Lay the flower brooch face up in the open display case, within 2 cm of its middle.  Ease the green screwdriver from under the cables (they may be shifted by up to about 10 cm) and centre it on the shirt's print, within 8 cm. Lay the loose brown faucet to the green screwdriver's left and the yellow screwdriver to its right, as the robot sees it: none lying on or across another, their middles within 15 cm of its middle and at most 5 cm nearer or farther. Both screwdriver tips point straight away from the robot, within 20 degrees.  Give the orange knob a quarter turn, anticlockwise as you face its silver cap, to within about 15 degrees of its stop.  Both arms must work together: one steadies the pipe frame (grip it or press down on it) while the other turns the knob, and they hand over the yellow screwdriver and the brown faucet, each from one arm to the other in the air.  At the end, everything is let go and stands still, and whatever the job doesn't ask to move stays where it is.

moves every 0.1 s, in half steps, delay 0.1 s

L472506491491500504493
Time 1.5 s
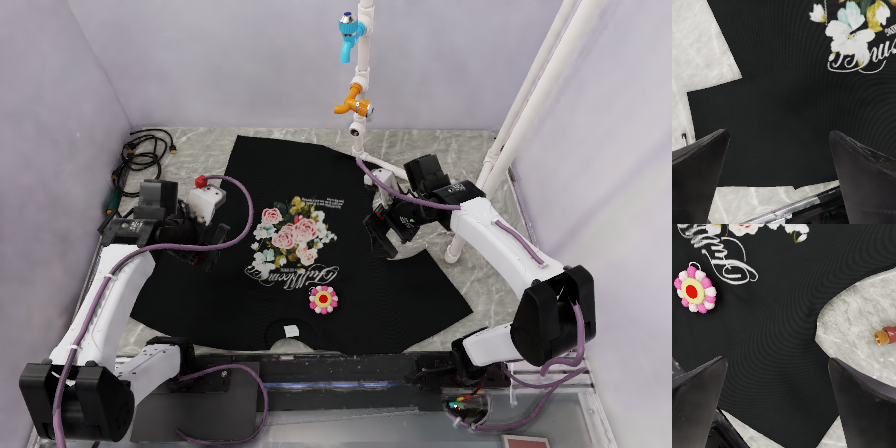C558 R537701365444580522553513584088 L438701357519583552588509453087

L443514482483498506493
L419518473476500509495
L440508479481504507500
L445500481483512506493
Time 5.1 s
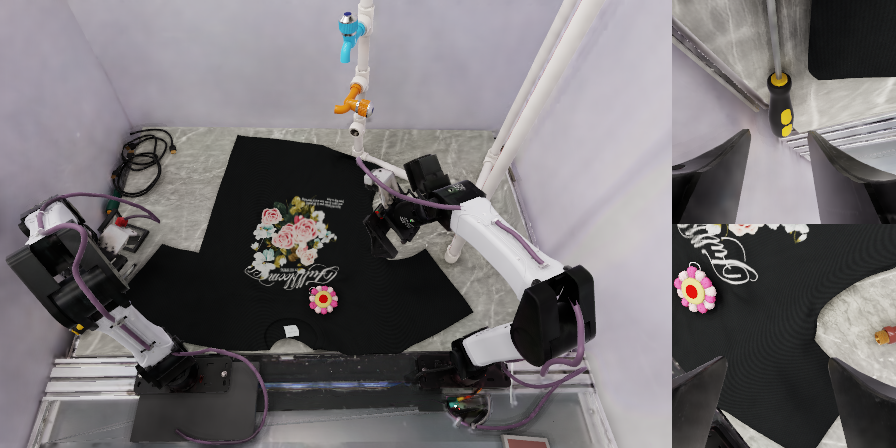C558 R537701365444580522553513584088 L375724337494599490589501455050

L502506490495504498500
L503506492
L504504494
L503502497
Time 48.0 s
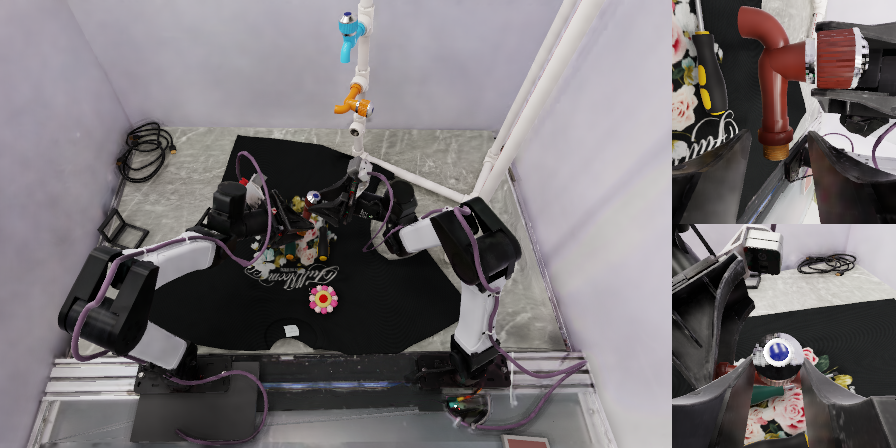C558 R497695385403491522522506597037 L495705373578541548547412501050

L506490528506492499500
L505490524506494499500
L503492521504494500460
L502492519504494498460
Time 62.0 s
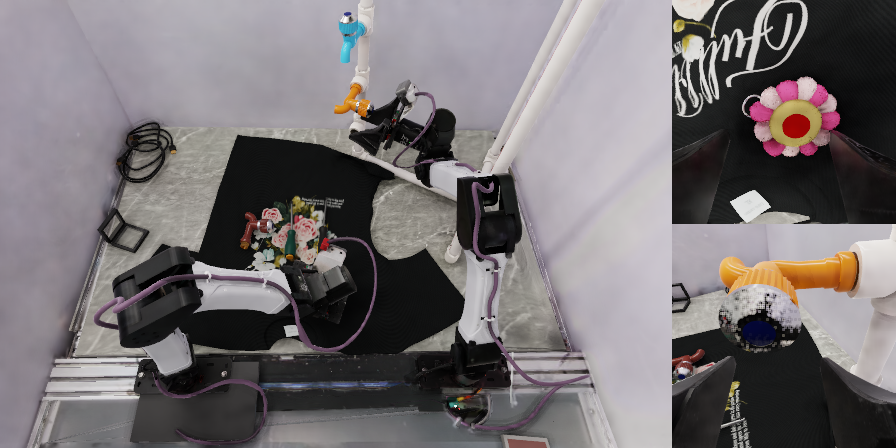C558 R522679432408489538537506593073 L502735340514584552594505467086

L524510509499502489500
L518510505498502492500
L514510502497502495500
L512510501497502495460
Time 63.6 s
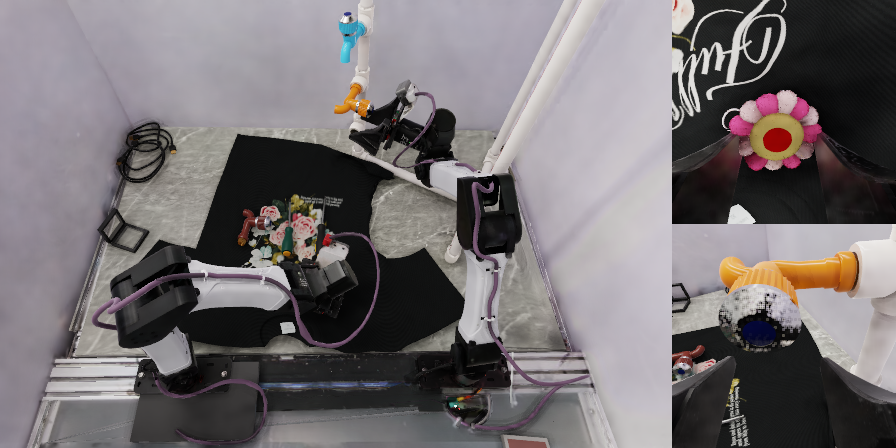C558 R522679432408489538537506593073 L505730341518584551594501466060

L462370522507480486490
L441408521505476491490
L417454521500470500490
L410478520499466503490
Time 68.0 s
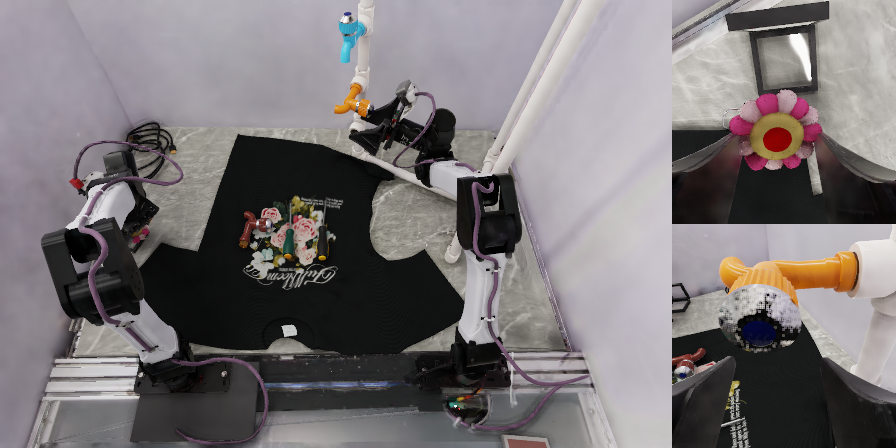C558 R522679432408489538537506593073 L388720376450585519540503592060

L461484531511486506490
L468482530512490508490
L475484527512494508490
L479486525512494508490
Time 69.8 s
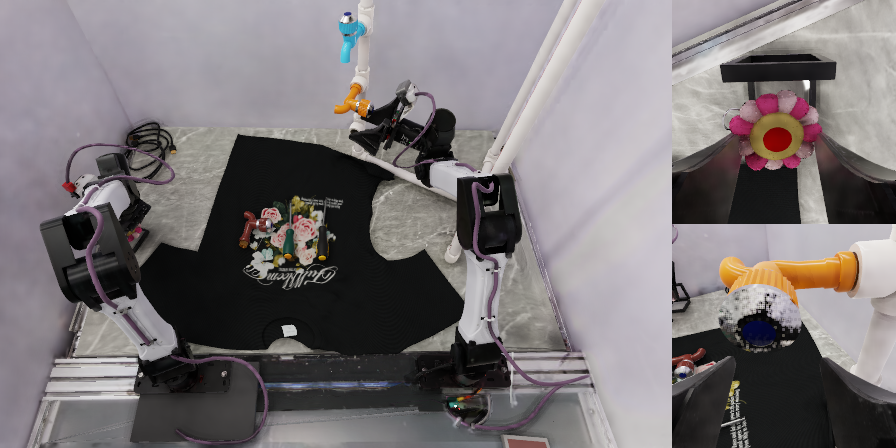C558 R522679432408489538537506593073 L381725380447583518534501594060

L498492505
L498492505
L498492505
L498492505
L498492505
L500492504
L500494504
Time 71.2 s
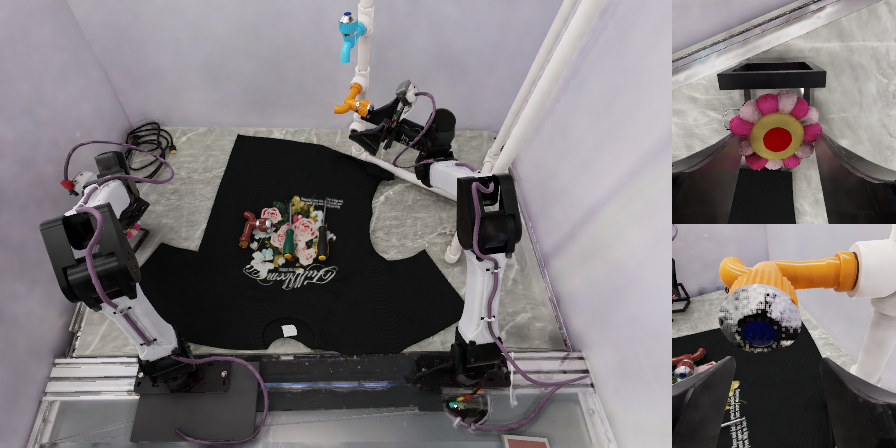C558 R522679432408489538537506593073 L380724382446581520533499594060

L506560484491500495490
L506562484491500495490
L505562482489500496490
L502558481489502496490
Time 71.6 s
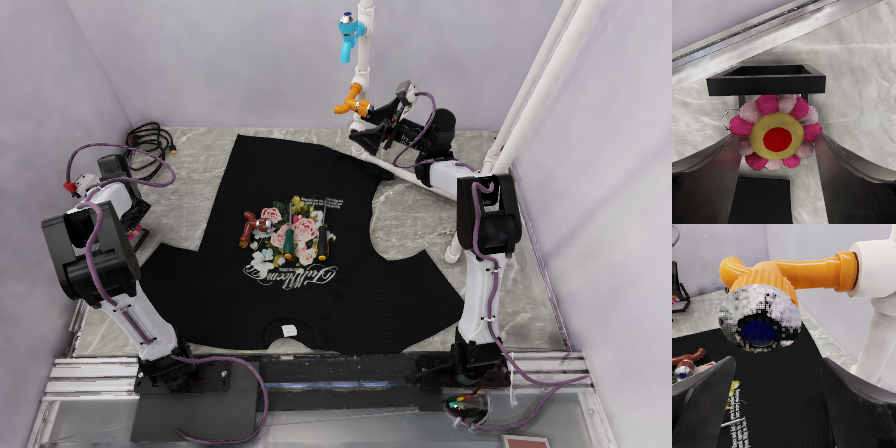C558 R522679432408489538537506593073 L380727382445581521533498594060

L501552482489502496490
L500544485492500497490
L501536488494500496490
L504532489494500496490
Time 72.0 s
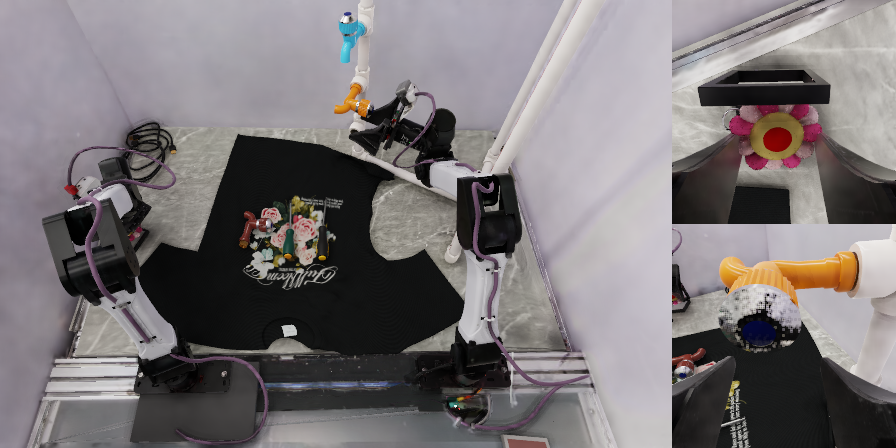C558 R522679432408489538537506593073 L379730383445581521533498594060

L505532487494500496490
L507534486491502495490
L506534484491500495490
L508534483491500495490
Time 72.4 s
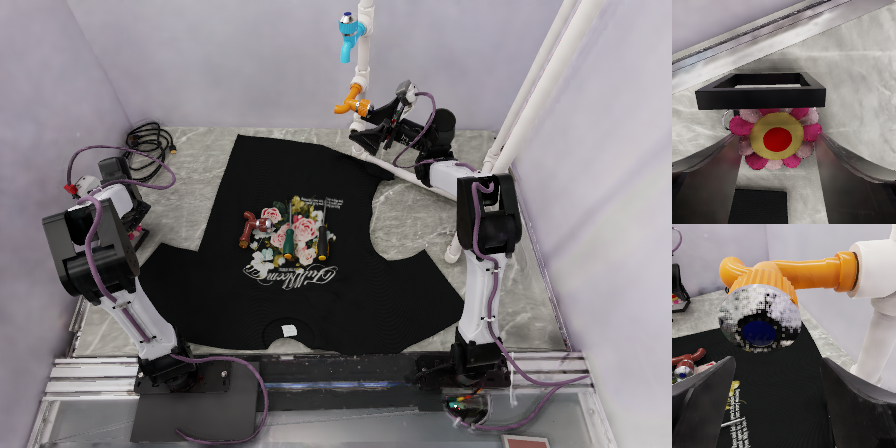C558 R522679432408489538537506593073 L378729384445580522533497594060

L508534483491500495490
L508530483492502497490
L507522486494500496490
L505512491
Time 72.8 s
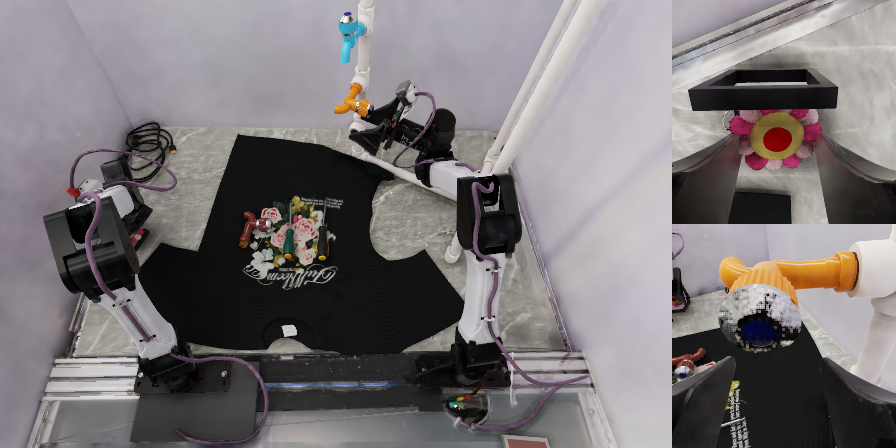C558 R522679432408489538537506593073 L379733382446582519533499595060

hold
hold
hold
L502500499500502500527
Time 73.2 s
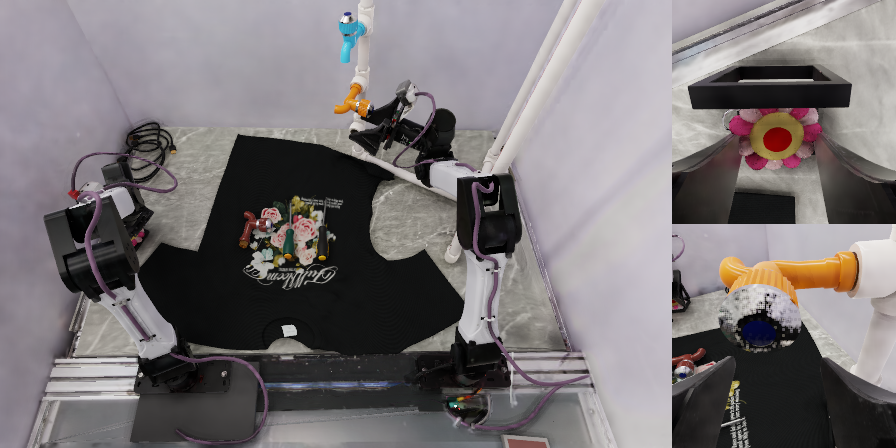C558 R522679432408489538537506593073 L379734381446582518532500595060

L502500499500502500528
L502500499500502500526
hold
hold
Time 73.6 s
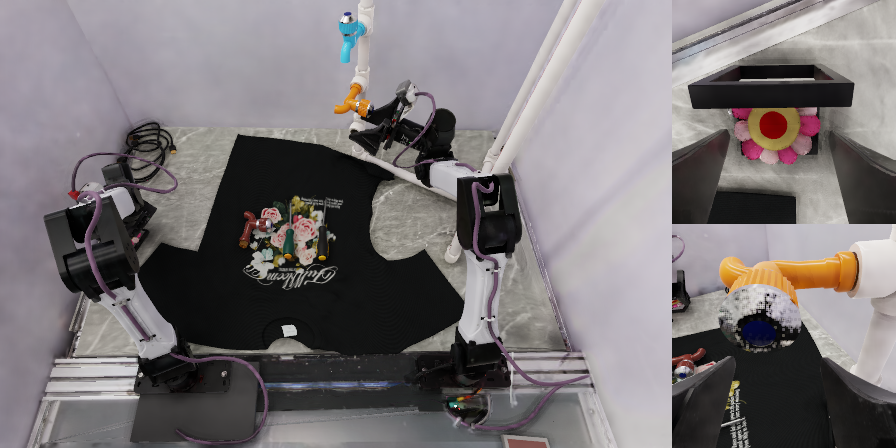C558 R522679432408489538537506593073 L379734381446582518532500595086

hold
hold
L510450513508500503500
L520400524515500504500
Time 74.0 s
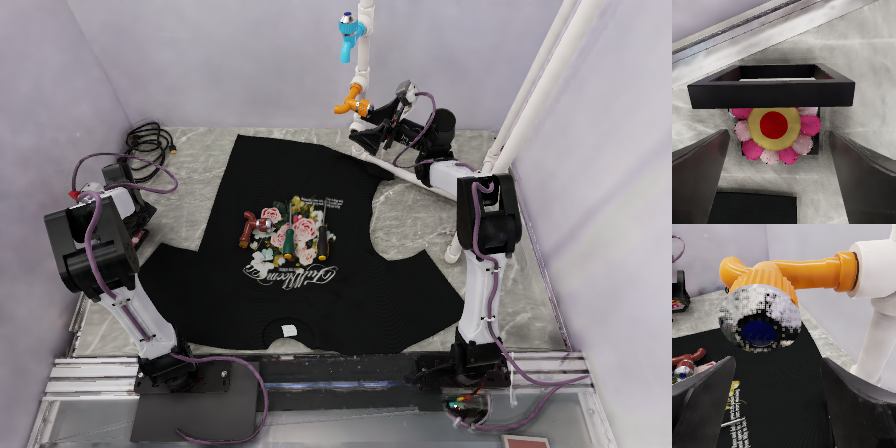C558 R522679432408489538537506593073 L379734381446582518533501594086

L531366514513500505500
L537338509514498507500
L566352514517506494500
L593384510516512482500
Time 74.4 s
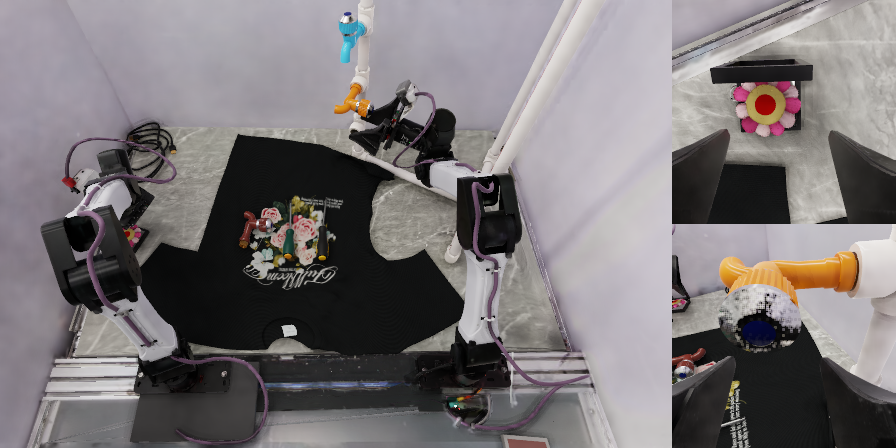C558 R522679432408489538537506593074 L382719383445580524534495594086

L606438515513518470500
L612472523511522462500
L591486524512516468500
L589488531514518467500
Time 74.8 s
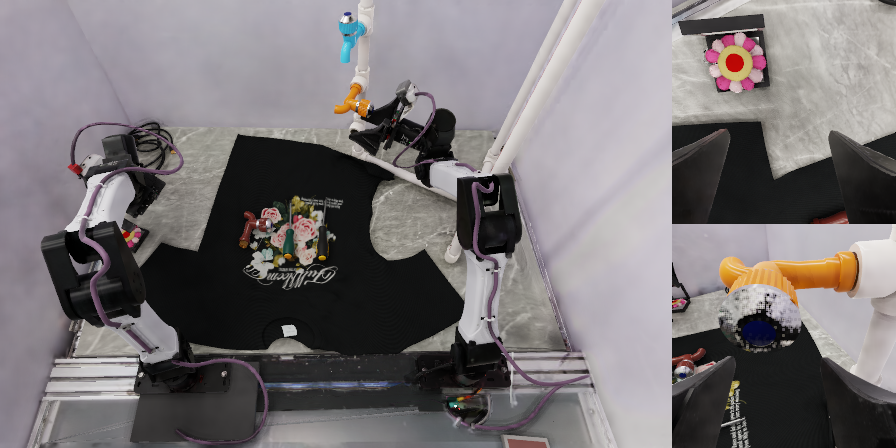C558 R522679432408489538537506593074 L395711386456584533541486590086

L591486539517518466500
L580486536517516470500
L587488541519518469500
L592490546520520467500
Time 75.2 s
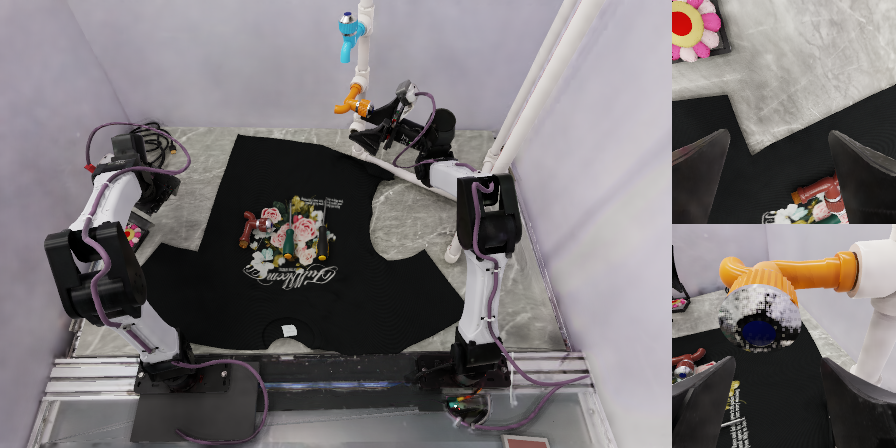C558 R522679432408489538537506593074 L405711389471587539546476586086

L582492544520518471500
L588498543519518469495
L592506546517520466495
L582506539515516471500
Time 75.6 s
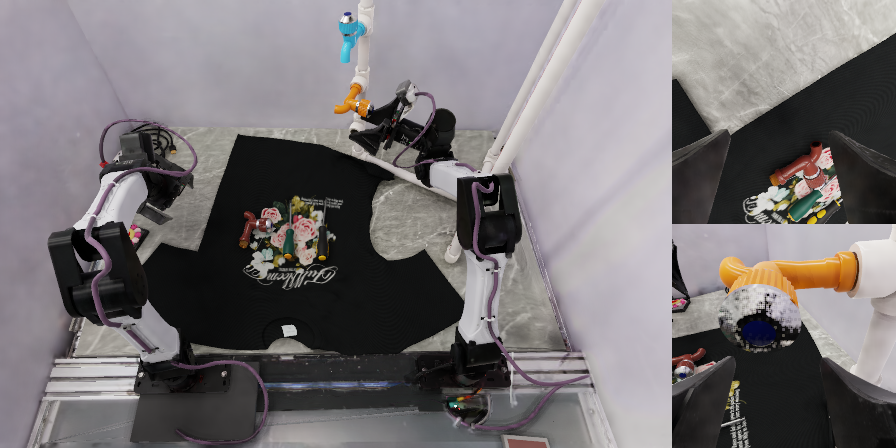C558 R522679432408489538537506593074 L415711394486586548549464579084

L589502545516518468500
L593498545520520467500
L587492546518518467500
L594490547520520467500
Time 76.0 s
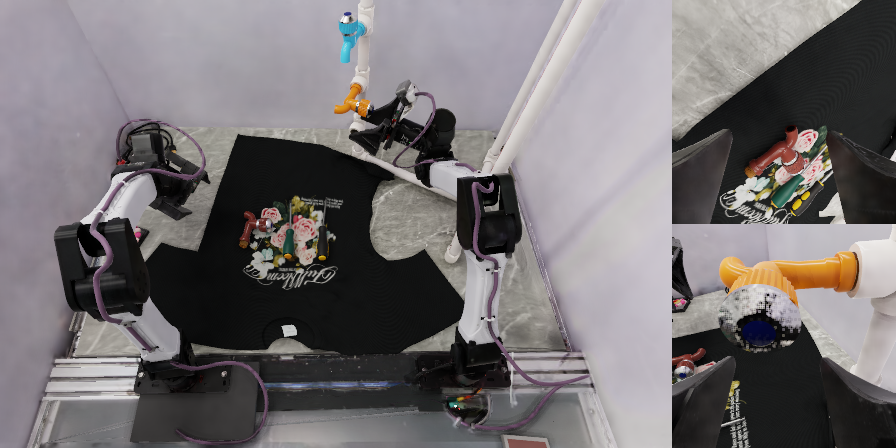C558 R522679432408489538537506593074 L426712400501584555550452572082

L600488549521522464500
L592488546520520467500
L596486546522522466500
L599484547521522464495
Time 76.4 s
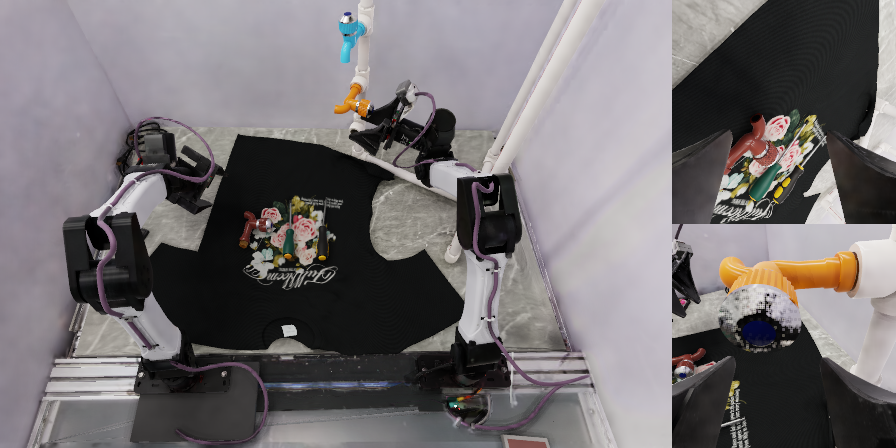C558 R522679432408489538537506593074 L437711405517578561548440563082

L593484543520520467495
L600482544521522464495
L602480545523522463500
L592480541520520467500
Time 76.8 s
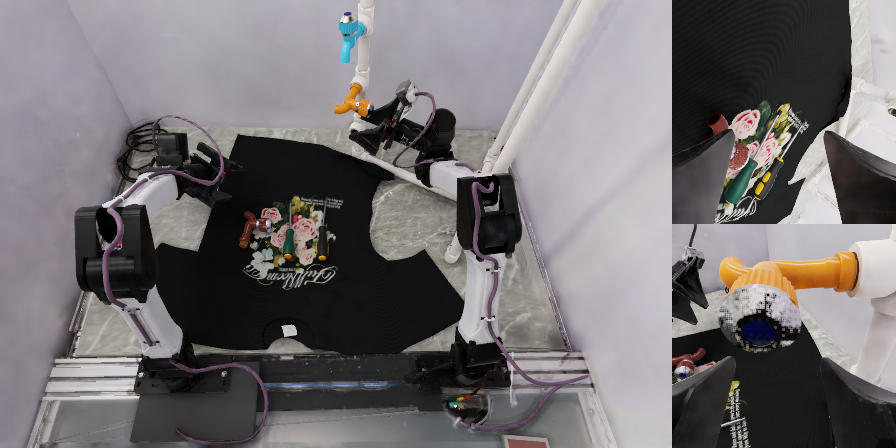C558 R522679432408489538537506593074 L448711411532569565544429554077

L598480541522522466500
L601476542523524463500
L591472539522522466500
L598470541523524465500
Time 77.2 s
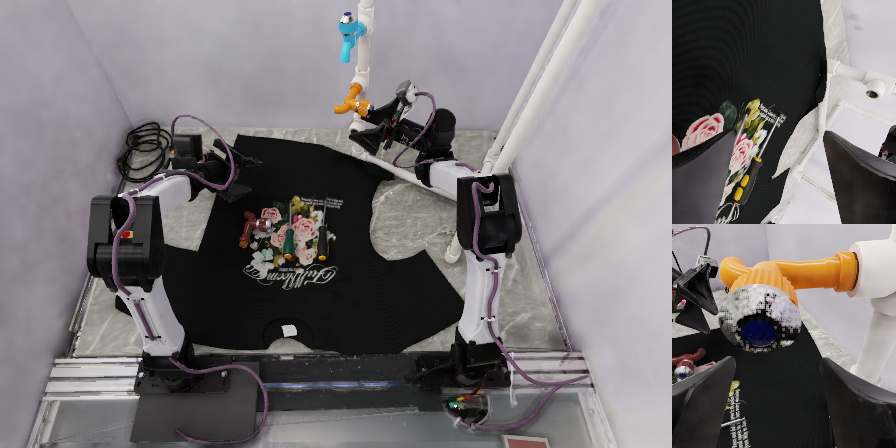C558 R522679432408489538537506593074 L459712417546559567538419545077

L600462544525526464500
L593456543526524466500
L597450548530524464500
L600442549531526462500
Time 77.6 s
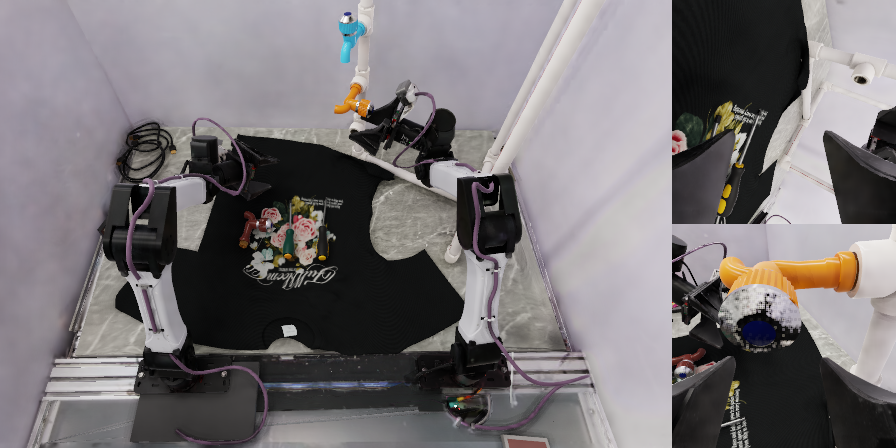C558 R522679432408489538537506593074 L470714421559548565530412537077

L592440546530524464500
L598442545530526464495
L600442540531526462495
L590444538529524467500
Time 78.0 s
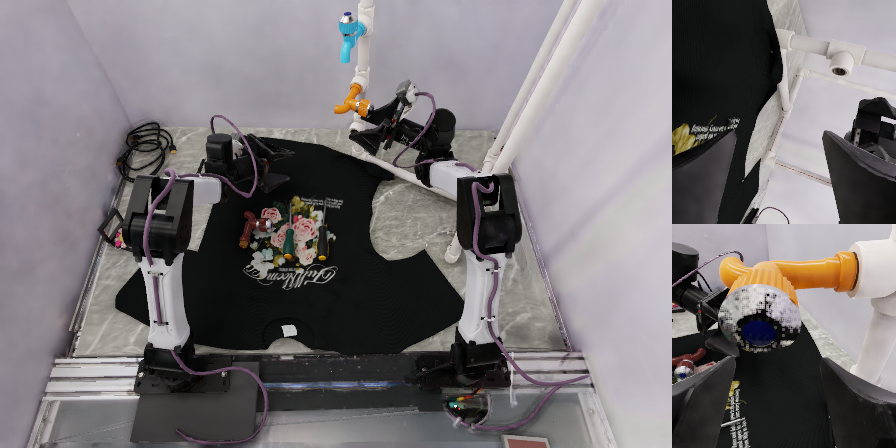C558 R522679432408489538537506593074 L482712428570533564520406527074

L595446533530526464500
L597446532530526464500
L587444530529524467500
L587450526524522471500
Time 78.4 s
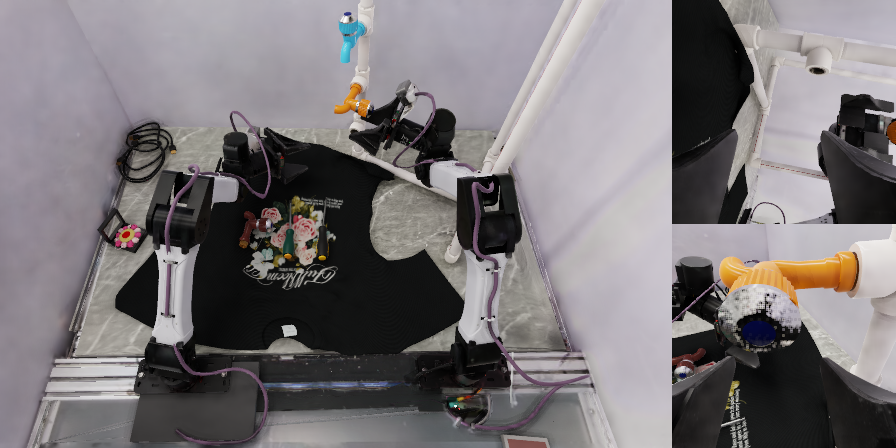C558 R522679432408489538537506593074 L493711435578516560508402516073

L580452520520520476500
L574450521519516478500
L567456515516514482500
L554466508511512486500
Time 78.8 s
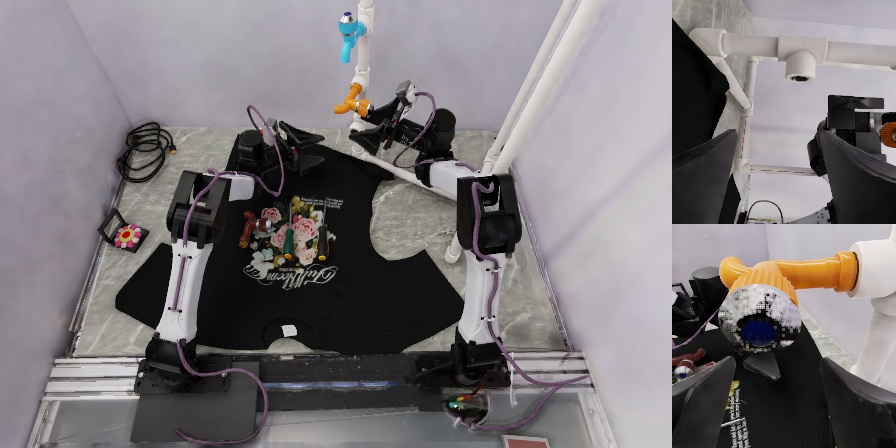C558 R522679432408489538537506593074 L503708440583503556499400508073

L545472508508510490500
L540474506507508492500
L537476505506506495500
L537480505505506496500
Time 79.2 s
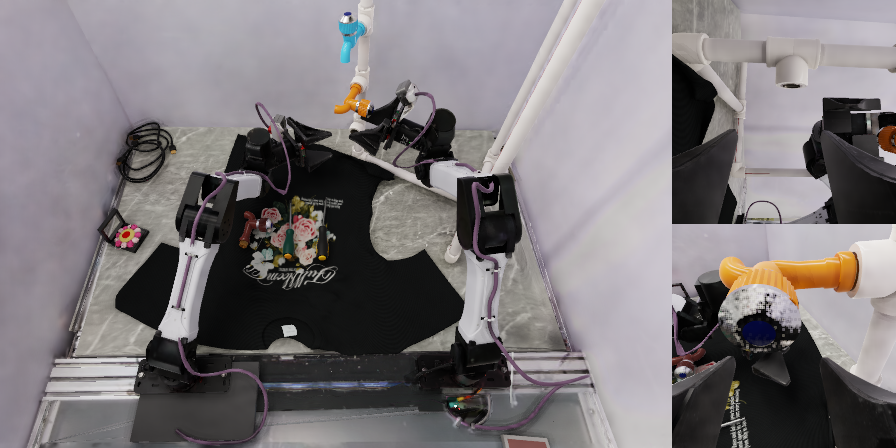C558 R522679432408489538537506593074 L507706442584499554495400505073

L537482505503506497500
L538488507501506497500
L535494504
L529496502
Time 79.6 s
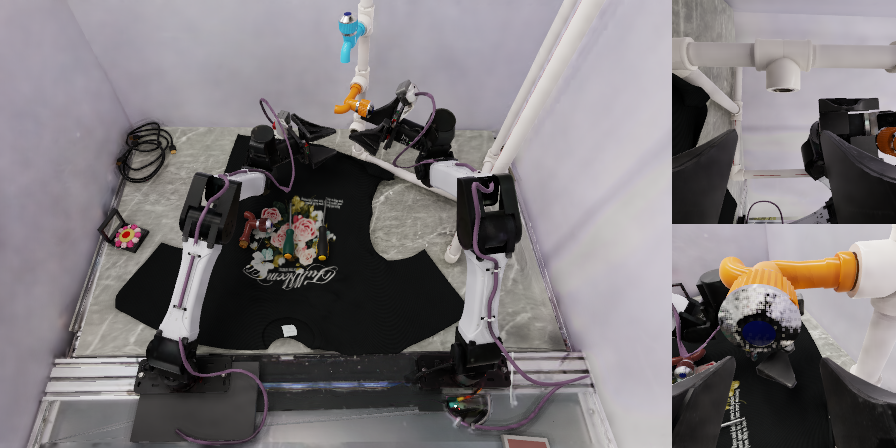C558 R522679432408489538537506593074 L510705443585497552495400503073

L524496500
L520494500
L520490500
L520490500
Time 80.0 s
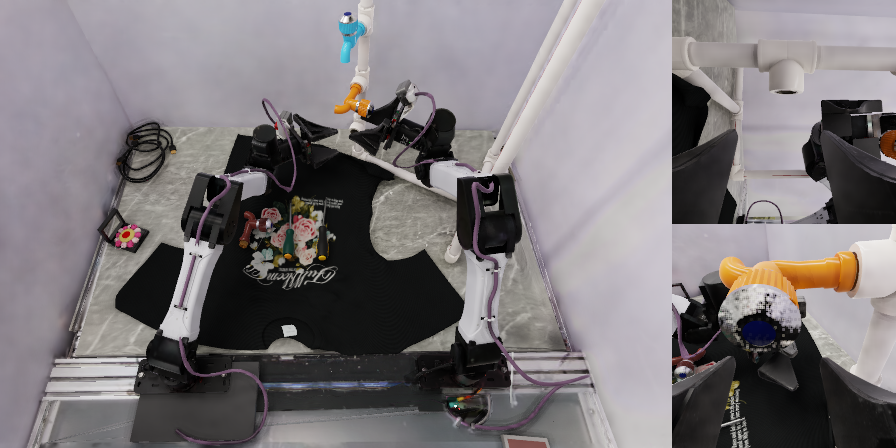C558 R522679432408489538537506593074 L511705443586498552495400504073

L520490500
L517492499
L513496499
L504500500
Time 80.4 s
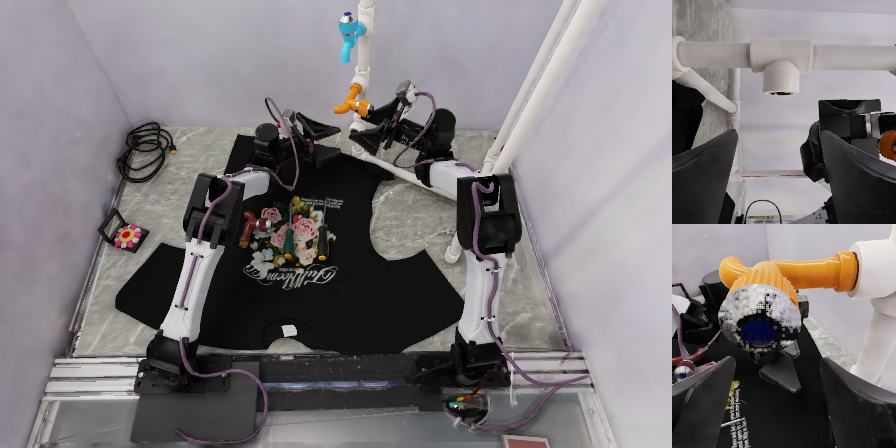C558 R522679432408489538537506593074 L513704443586497551494400503073

hold
L495502503
L496500502
L496500502
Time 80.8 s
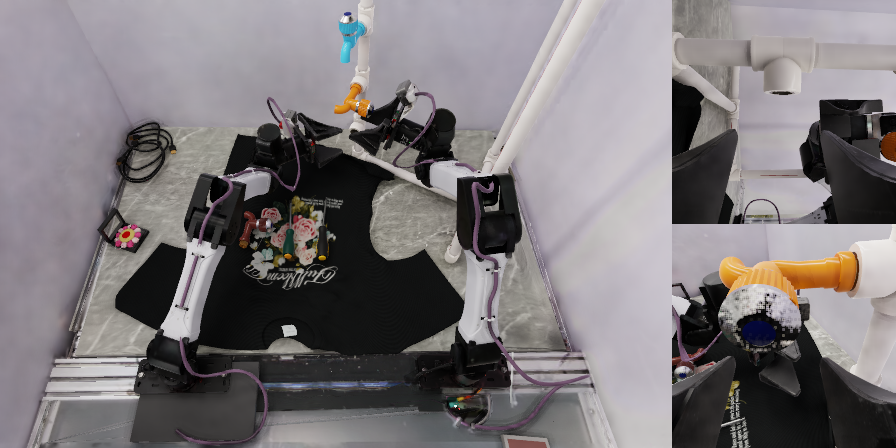C558 R522679432408489538537506593074 L514704443586497550494400504073

L496500502
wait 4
R501470497500502500500 L513498509
R501442497501504502500 L528498518
R501432497 L532498521
R498410496505504502500 L542502518
R497400495508504503500 L548506513
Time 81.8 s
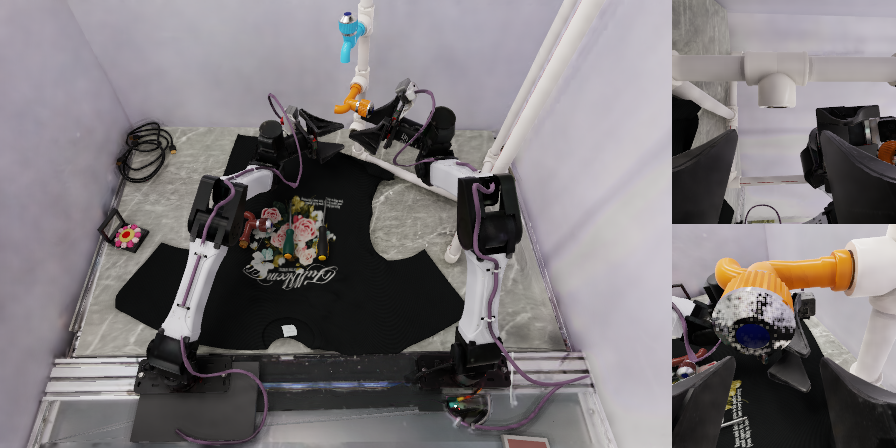C558 R522678433408490538538508592074 L516703446586495551493400502073

R497404495507504501500 L550504512
R497426495505504502500 L539506508
R497440495 L532506507
R497450493 L526506508
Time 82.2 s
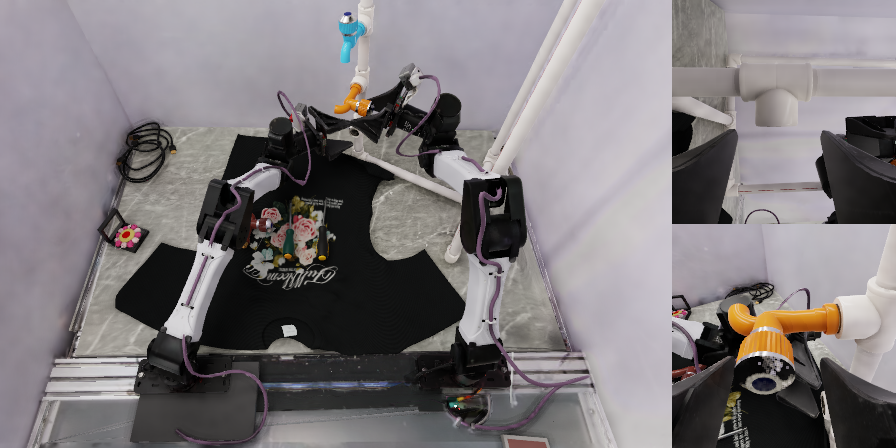C558 R523669433409488539539506592074 L522703449586495551493400502073

R497454493 L520504506
R496452491 L519506502
R496450491 L519506498
R498450490505502502460 L518504496498502501460
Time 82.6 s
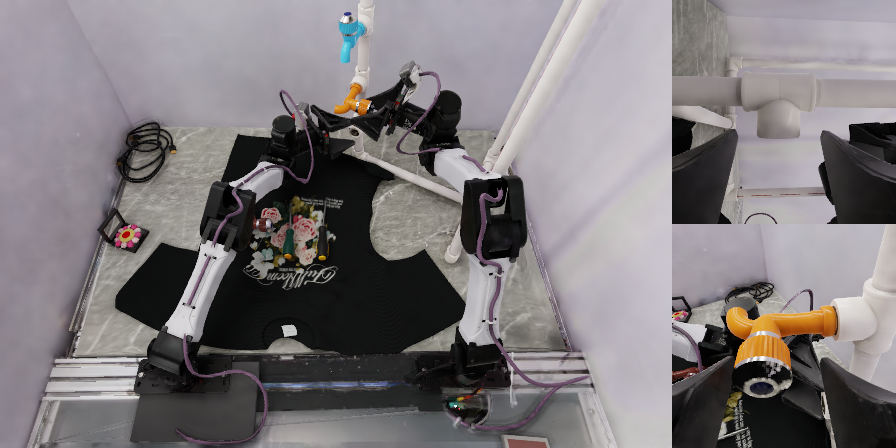C558 R523668434409489540539508592074 L523703450586496551494400503073

R497450488505502502460 L517502494500502500460
R497452488507502501460 L515500493500502500460
R502456495505504502464 L515502493500502500464
R503456497507504501464 L514502491500502500464
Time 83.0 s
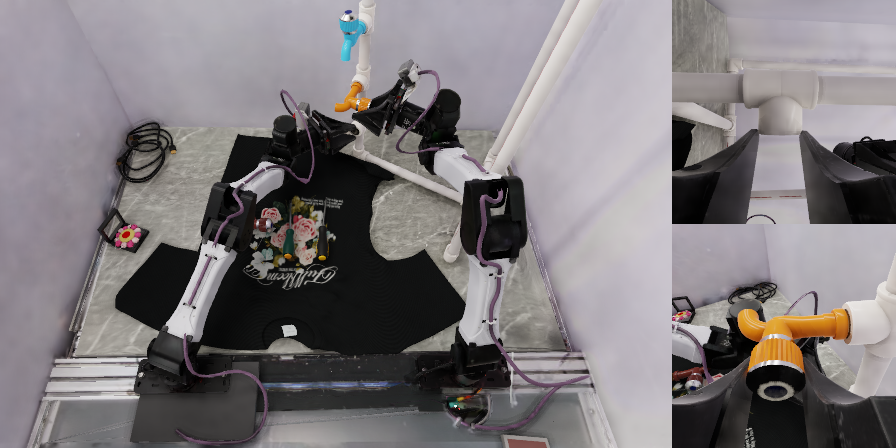C558 R522668433408490539538508592037 L523704451585496552493400504036

R503456497507504501464 L514502491500502500464
R503462497513504499490 L513502494
R504470498521502497490 L513502494
R504476498526500495490 L513502494
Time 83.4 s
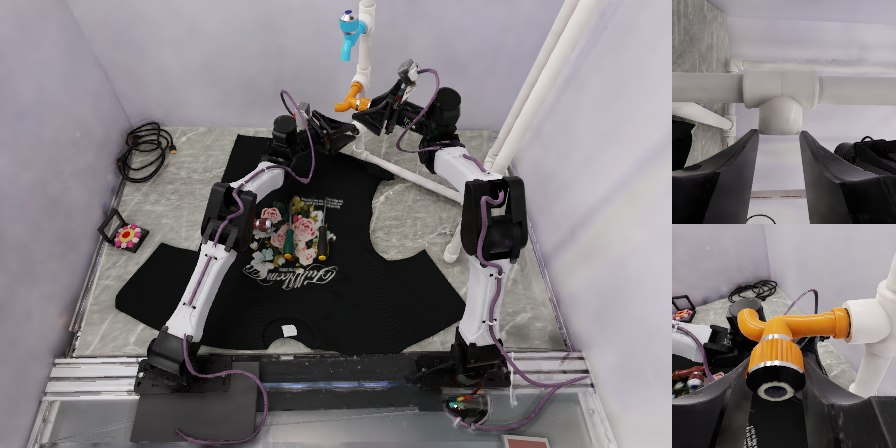C558 R522668433408491539538509592037 L523704451585496552493400504036

R504480498530498493490 L510500493
R504480498528498494490 L510500493
R503480497535498490490 L510502493
R502480495545496488490 L508500494
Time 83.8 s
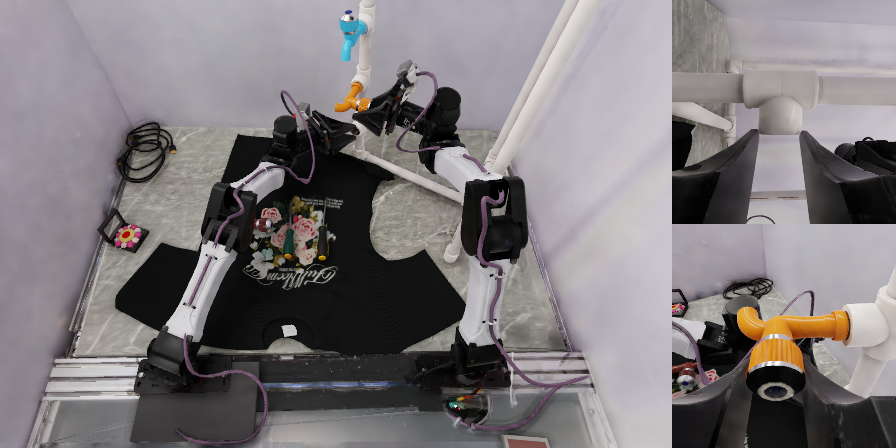C558 R522668433408491539539502592037 L523704451585496552493400504036

R502480495552496485490 L508500494
R501480493558496482490 L508502494
R500480491560494481490 L508500494
R500482491561494480490 L506500495
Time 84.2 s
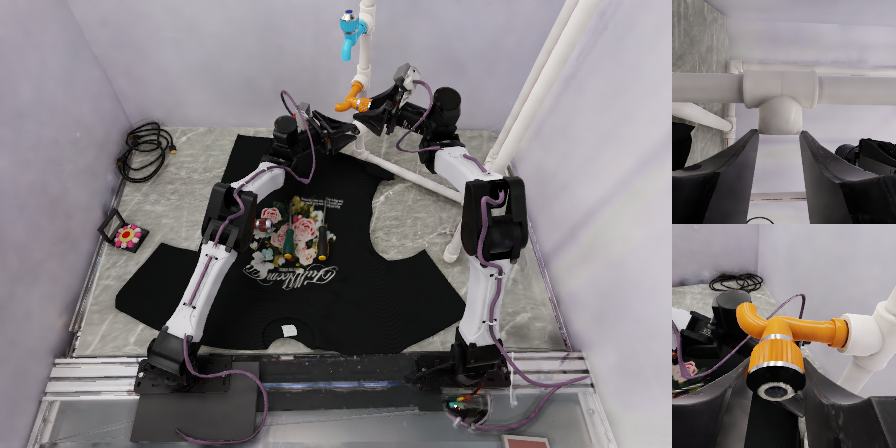C558 R522668434408492537538484591037 L524704451585496553493400504036

R499482489561492480490 L506502493
R499482487561492479490 L506502493
R498482486561492479490 L504502494
R497484484561492479490 L504502494
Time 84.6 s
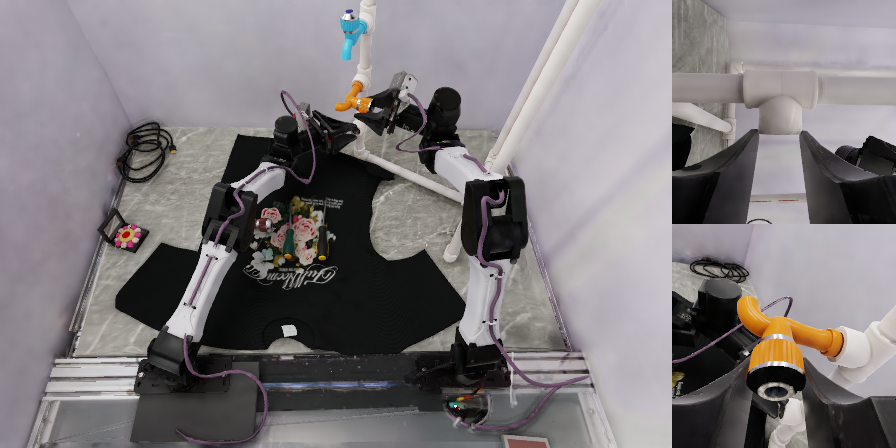C558 R523668435407492535535460585037 L524704451585496553493400504036

R496484482559490479490 L504500494
R496484482559490479490 L504500494
R495486480556490478490 L504500494
R495486480556490478490 L504500494
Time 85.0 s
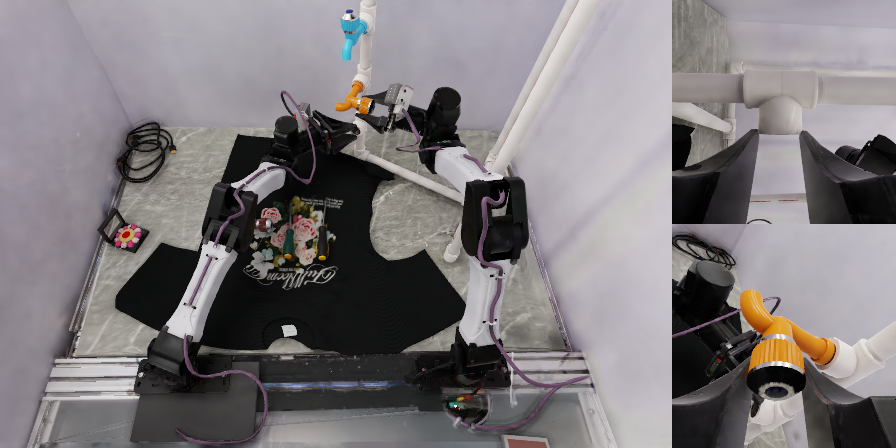C558 R523667435406494533529439573037 L524704451585496553493400504036

R494486478556488478490 L502500495
R494488478556488478490 L502500495
R494488478556488478490 L502500495
R494490477554488479490 L502500495
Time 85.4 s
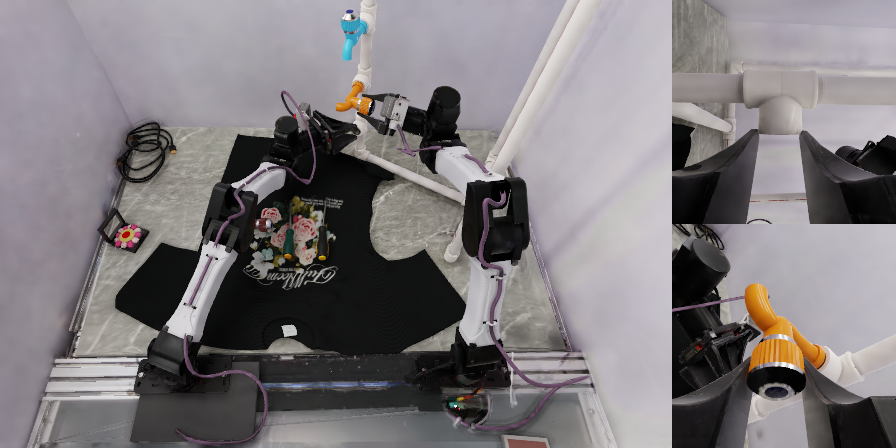C558 R523667435405496531522421558037 L524704451585496553493400504036

R492492477553488477490 L500502496
R492492477552486478490 L500502496
R491494476552486478490
R489496476552486478490
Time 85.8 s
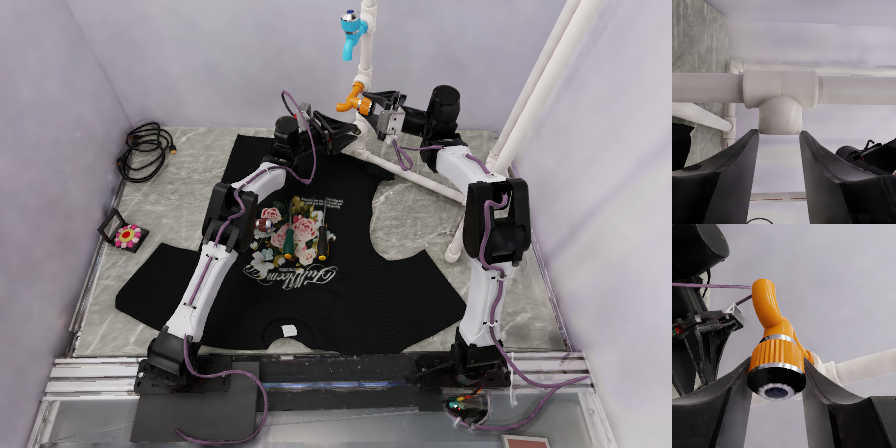C558 R524666436405499530513408538037 L524704451585496553493400504036

R489496476550486479490
R489498476550486479490
R490498478547484478490
R488500479547484478490
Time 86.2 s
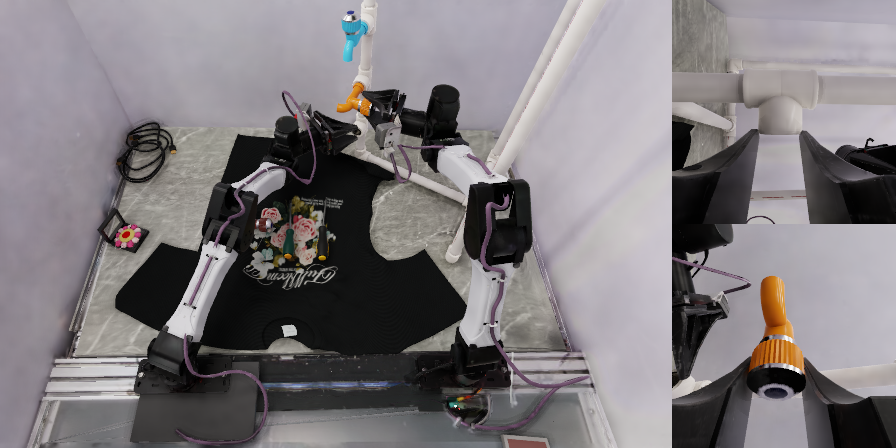C558 R524666435404503529502401515037 L524704450585496552493400504036

R488502479533486485490
R488502479524486489490
R488502479521486493490
R486502480520486495490
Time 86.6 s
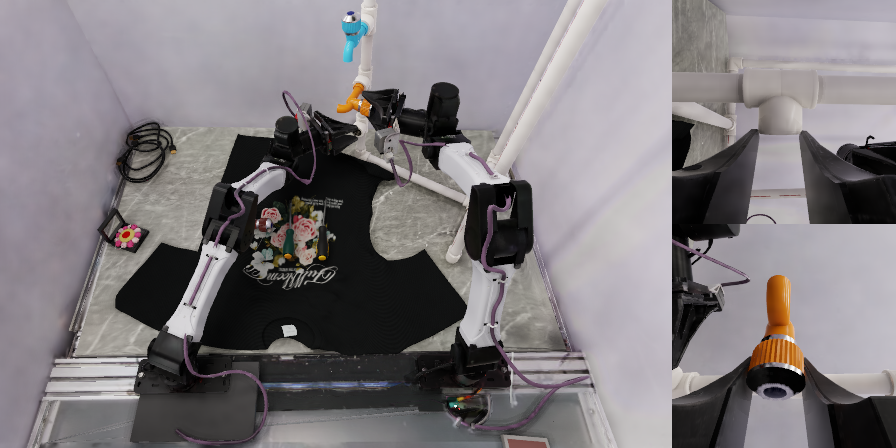C558 R524666435405506529496400507037 L524704450586496551493400503036

R487502482518486496490 L497500503
R487502482518486496490 L498500505
R487502482516486497490 L498500505
R487502482514486498490 L498500505
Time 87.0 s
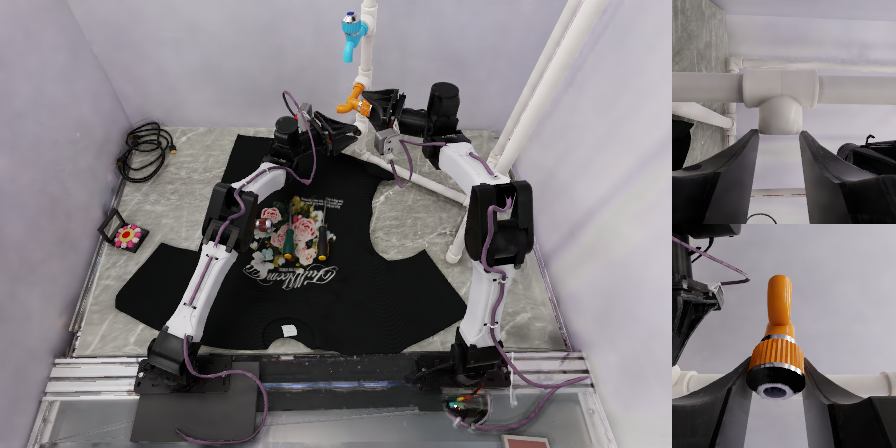C558 R524666435405507529494400505037 L525704450586496551493400503036

R488502484511488499490 L498500505
R488502484509488500490 L498500505
R489502485504490500490 L498500505
R487502486503490501490 L498500505
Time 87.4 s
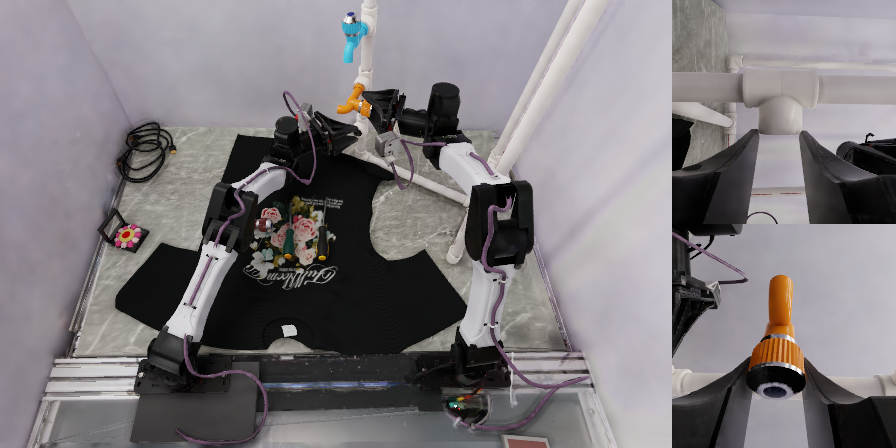C558 R524665435404507528493400500037 L525704450586496550493400503036

R488502488501490502490 L497500508
R488504488498492501490 L497500508
R489504490498492501490 L497500508
R489504490496494502490 L497500508
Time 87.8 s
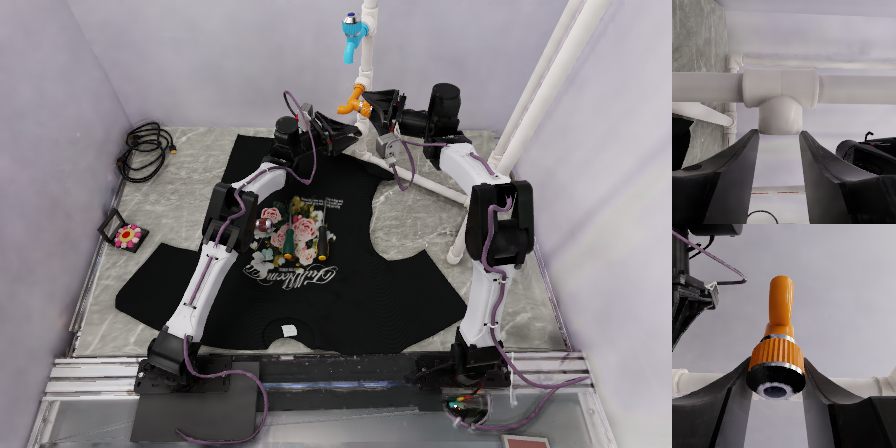C558 R525665434404506527493400497037 L525704449587496550493400503036

R489504490496494502490 L496500506
R490504492496494502490 L496500506
R490504492495494503490 L496500506
R488504492494494501490 L496500506
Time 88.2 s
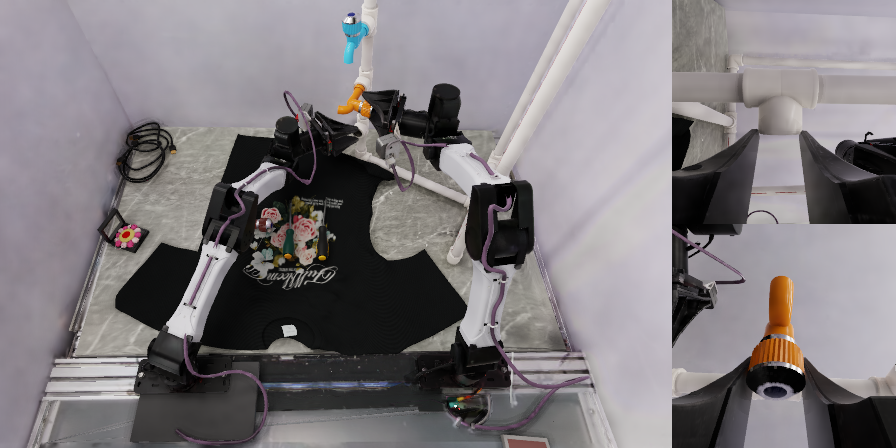C558 R525665434404506527493400496037 L525704449587496550493400503036

R490504492494494501490 L496500506
R490504492492494502490 L496500506
R488504492492494502490 L496500506
R490504492492494502490 L498500505
R490504492492494502490 L498500505
R490504492492494502490 L498500505
R490504492492494502540 L498502505498498501540
R490504492492494502540 L498500505498498501540
R490504492492494502540 L498500505498496501540
